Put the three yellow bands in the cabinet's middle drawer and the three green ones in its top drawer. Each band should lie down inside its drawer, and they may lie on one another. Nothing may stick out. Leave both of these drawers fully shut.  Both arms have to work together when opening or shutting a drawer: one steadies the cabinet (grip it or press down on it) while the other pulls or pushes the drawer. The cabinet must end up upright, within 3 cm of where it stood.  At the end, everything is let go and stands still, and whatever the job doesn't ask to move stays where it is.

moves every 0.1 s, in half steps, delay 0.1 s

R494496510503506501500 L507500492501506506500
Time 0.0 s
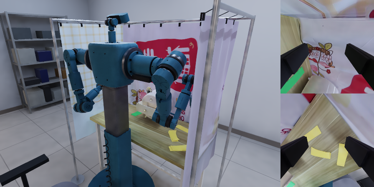C520 R600646513515597518517516403072e548632479 L456642663559537571522407530072e387634540

R485494519505512502500 L513502485502512513500
R484494521505514502500 L515502486503512514500e454508532
R484494521505514502500e493500499 L517502485502512513500e446508540
R483494524507514501500e496502493 L516502483501514515500
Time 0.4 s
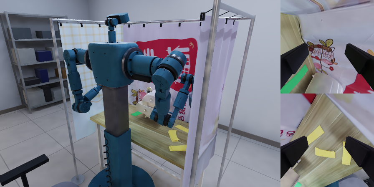C520 R598645517516597521507520402072e545631481 L459642660562541567532409526072e382635545

R484494521504512500500 L516502483501512515500
R481494521505512502500 L516502483503512514500e468504538
R482492522507514501500 L516502483502514513500e462504546
R482492522505514502500e499502494 L514502484503514514500
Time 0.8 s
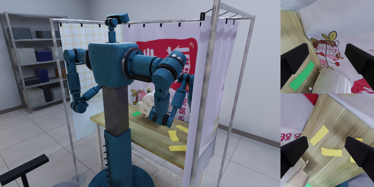C520 R595644522518596523496525403072e543631482 L462643656563549561546414522072e376636552

R482494522505512502500e507504487 L515500486503512514500
R486494521504512500500 L517498485502512513500
R483494520505514502500 L519498484502512513500e492502542
R482494522507514501500e497502495 L519500484503514514500e495502543
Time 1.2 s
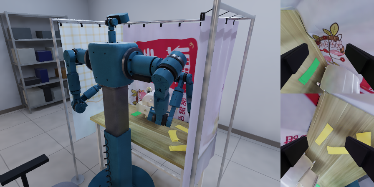C520 R592642527520595526485529406072e542630482 L466644652563555555557419515072e374637560

R482494522507514501500e505504488 L517500485503514514500
R483494520505512502500 L517500485502512513500
R483494520505512502500 L516500483502512513500
R484492521505514502500e503500496 L516500483500512513500
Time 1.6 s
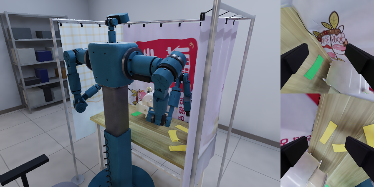C520 R589640532522593529473534410072e540630482 L469645649562561550567426507072e375637568

R482494522505514502500e511502490 L519500484501514515500
R483494520504512500500 L520498486503514514500
R480494519505514502500 L519498484502512513500
R479494520507514501500e501502493 L519498484502514513500
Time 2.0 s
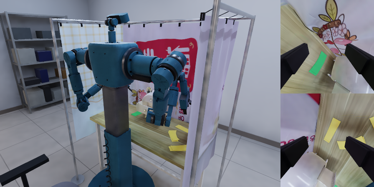C520 R586639537524592530463538415072e540630483 L473645645559568544576435499072e378637576

R479496520507514501500e511504486 L519498484503514514500
R482496518504514500500 L519498484503514514500
R479496517505514502500 L520498481503514514500
R476496519507514501500e503502492 L518498482501514515500e542496521
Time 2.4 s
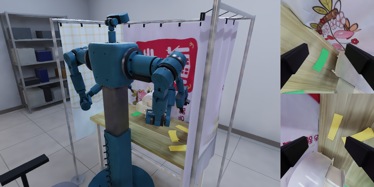C520 R583637541527591532452542423072e539630482 L477645641555573539582444489072e384637583

R476496519507514501500e513504489 L520496481501514515500
R479496515505514502500 L521494483503514514500
R476496514505516502500 L518494482503516514500
R474498515507516501500e501502493 L518494482503514514500
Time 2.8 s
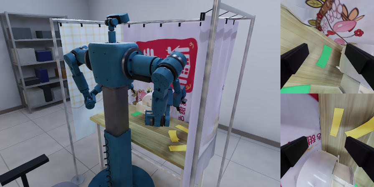C520 R578636545530589534443545432072e537630482 L480645638549580535587456478072e392635589

R473498513506516504500e513502491 L518492482501514515500
R474498511504514503500 L518492482501516515500
R473498513504514504500 L518490482504516516500e552488510
R470500513504516507500e502496508 L517490480502516517500e555488508
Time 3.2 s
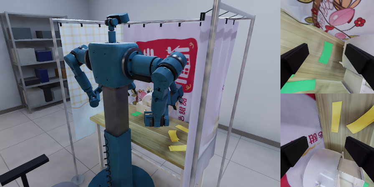C520 R573636548532588534433547442072e536630482 L483644634543585531589468467072e401633595

R471500510503516510500e514494511 L519488479501516515500
R476498510502514508500 L518488482503518510500
R473498509503514510500 L517488480504520503500
R470500508504516512500e504494512 L513488482503522501500
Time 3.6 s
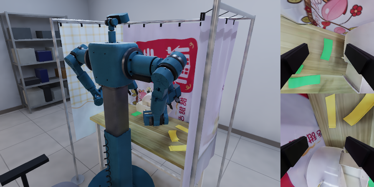C520 R569636550530590532424543451072e535629484 L486642630537589528587477456072e409630598

R470500506501516511500e512494510 L512488483504524498500
R472500507500514509500 L512486483503522496500
R470500506503514510500 L509488482502522499500
R469500504503514510500e501496506 L510486484504524498500
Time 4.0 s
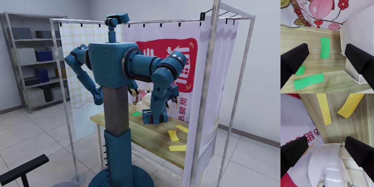C520 R562636553526592530415537463072e534627488 L489640626542588522576479439072e409629600

R470502504503516510500e513498504 L510484484504522498500
R472502503502514508500 L510486484504520498500e509500496
R470502502500514509500 L510484484503522496500e510500493
R468502503500514509500e500498504 L509484482501522497500
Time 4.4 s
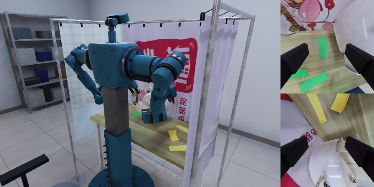C520 R556636554523593529408531475072e533626489 L491637623547587517564481425072e409628603

R469504500503514510500e512500501 L508484485502520499500
R472504498502512508500 L508482485504520498500
R470504499502512508500 L508482485503520496500
R469502500503514510500 L506482486504520498500
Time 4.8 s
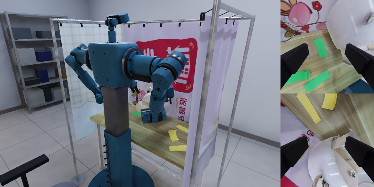C520 R551636554520594528404525485072e532626490 L493634619549586512552481417072e410628604

R468504498501514511500e510500502 L504480487504520498500e516496501
R469504500500514509500e514500502 L505480484501522497500e517496498
R475502499501512506500 L507480483501520497500
R470502499502512508500 L506480486504520498500
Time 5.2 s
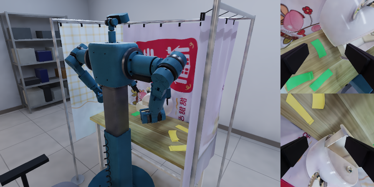C520 R544637555515595527401517498072e531626490 L493630616552585505535483408072e412626606

R468504498503514510500 L506480486504520498500
R470504499502514508500e505502497 L506480486504520498500
R470504499502514508500e509500500 L506480486504522498500
R472502498502512508500 L506480486501520497500e519492502
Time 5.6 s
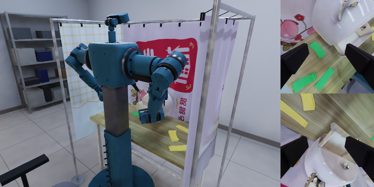C520 R537638555512595528401509510072e529625490 L495625613553585498519486403072e415624609

R472502498500512509500 L506480486501520497500e521492501
R470504499501514511500 L507480483504522498500
R470504499502514508500 L505480484504520498500
R470504497502514508500e504502496 L505480484501520497500
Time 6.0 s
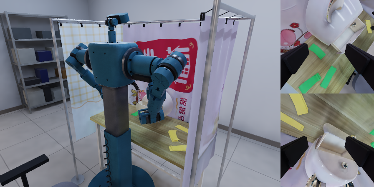C520 R533638555509596527402503519072e528626490 L496622610553584493505488401072e418622611

R470504497502514508500e505502497 L506480486504520498500
R470502499502512508500 L506480486504520498500
R470502499502512508500 L505480484501522497500
R470504499500514509500e501502497 L506482486502522499500
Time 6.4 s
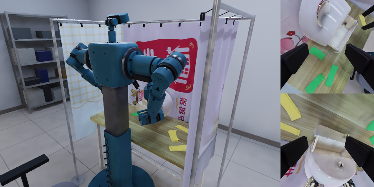C520 R527639555505596528405496532072e528626489 L497618607552584485487491401072e421618615

R470504499501514511500e505502497 L508482485504520498500
R472504498502512508500 L510482484503520496500
R472502498502512508500 L510484484504520498500
R474502497502512508500e505502497 L509486487502516499500
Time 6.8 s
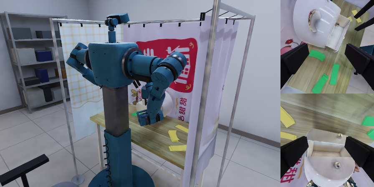C520 R521640556501596529410488542072e527626489 L498614604550584479471494405072e424615618

R481502498500508504500e518502500 L508488489501512497500
R485500501502506504500 L507490487502512499500
R482496500503508505500 L507490487502514499500
R481496498501508506500e512498505 L508490489502514499500
